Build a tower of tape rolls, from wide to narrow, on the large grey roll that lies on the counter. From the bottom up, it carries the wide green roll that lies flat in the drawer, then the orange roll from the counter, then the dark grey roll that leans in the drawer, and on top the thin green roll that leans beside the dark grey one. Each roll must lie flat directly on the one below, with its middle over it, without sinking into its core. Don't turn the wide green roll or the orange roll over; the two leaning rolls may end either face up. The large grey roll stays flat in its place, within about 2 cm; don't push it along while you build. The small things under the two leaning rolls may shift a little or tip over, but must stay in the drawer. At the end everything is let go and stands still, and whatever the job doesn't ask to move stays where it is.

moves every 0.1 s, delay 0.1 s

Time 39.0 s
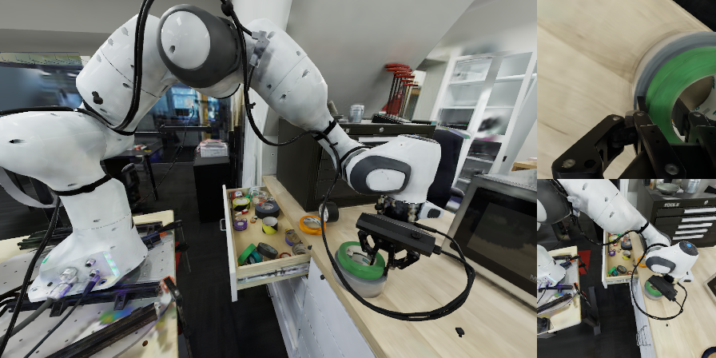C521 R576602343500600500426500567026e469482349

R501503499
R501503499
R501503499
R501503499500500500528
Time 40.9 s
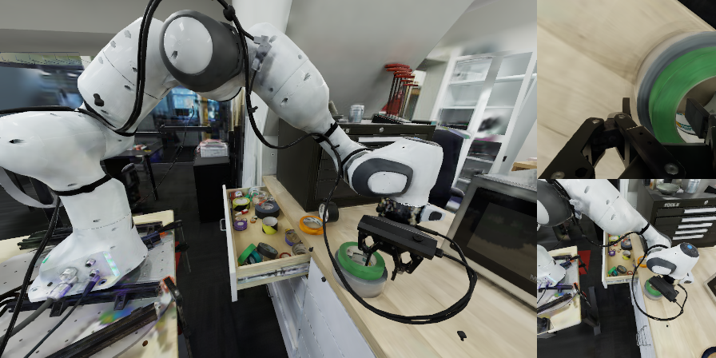C521 R576602342500600500426500568054e469483349

R496449504
R483451526
R471460548500499501500
R457477569499498501486
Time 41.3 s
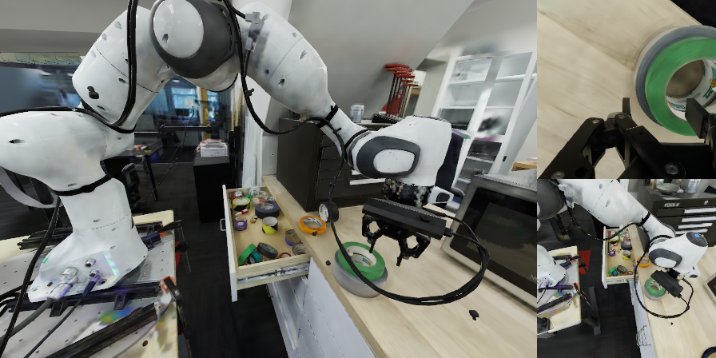C521 R577590345501600501426500567054e466477350

R448490581499498502486
R445499583498498501489
R446504579498498499500
R447507574497498499500
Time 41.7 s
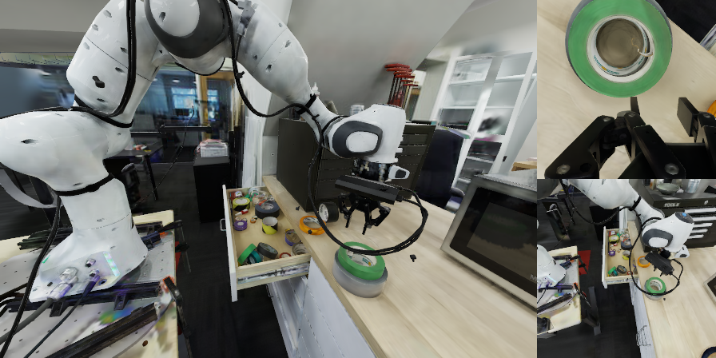C521 R566587370498600502423497563040e460469358

R448509572497498498500
R450511571497498498500
R452513571498498498500
R455517567498499498500
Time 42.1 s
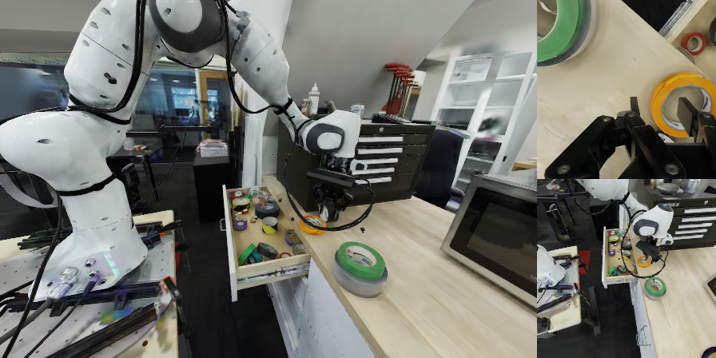C521 R552590394498600501420497559040e454464366

R459520563498499498500
R468525548498500497500
R477530535498501497500
R488529517499502497500
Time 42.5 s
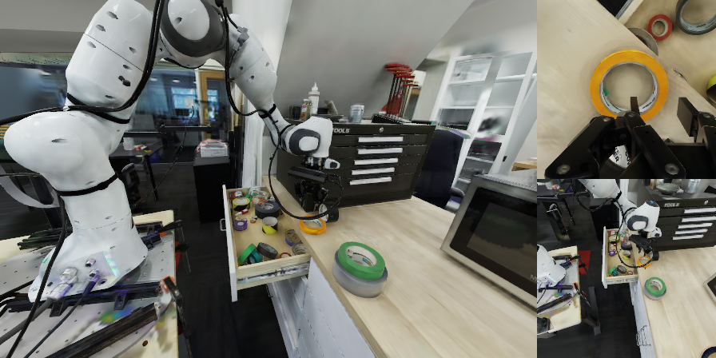C521 R540596414498600501418497557040e452464373

R496528506499502498500
R500519500499502498500
R502511499499502498500
R503505500499502497500
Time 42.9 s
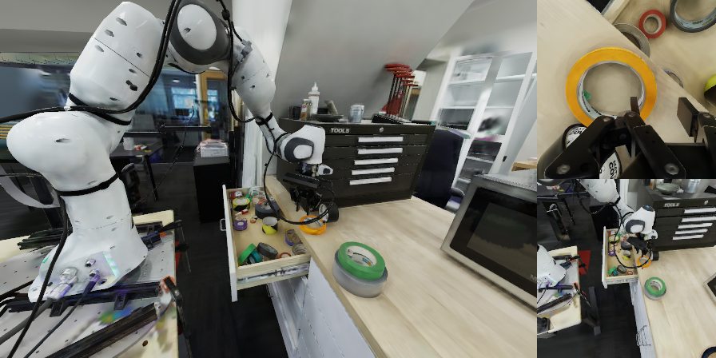C521 R537603417497600501417498556040e453467375

R503502500499502497500
R503502500499502498500
R502502499499502498500
R501502500
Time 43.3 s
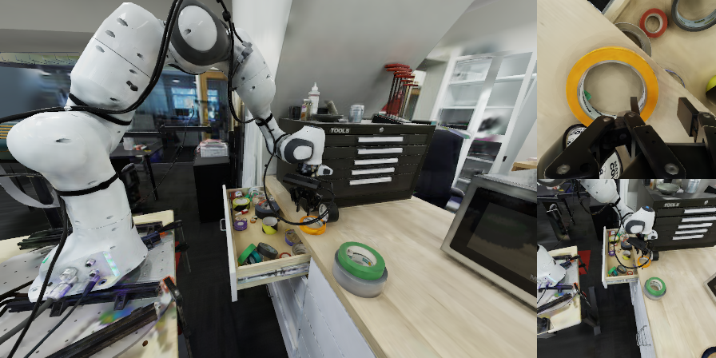C521 R538603417498600501418498557040e453467375

R501502500
R499502500
R498502500
hold
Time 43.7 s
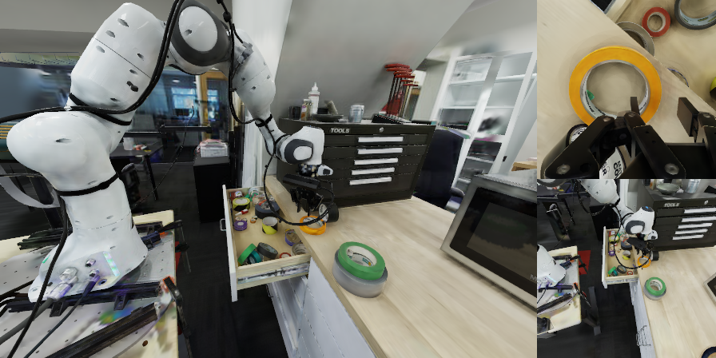C521 R538604416500600500418500558040e453467375

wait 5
R501503500
R503507500
R503513500
R503517500
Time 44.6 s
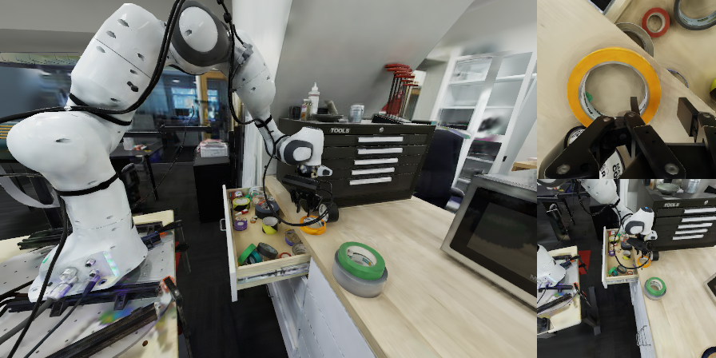C521 R538605416500600500418500558040e453468376

R504520500
R504520500
R505518501
R506516501
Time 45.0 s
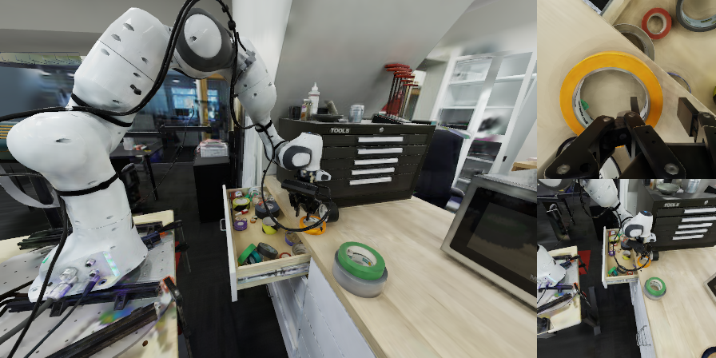C521 R537610416499600500418500558040e455470376

R507513501
R507510502
R507507502
R507504502
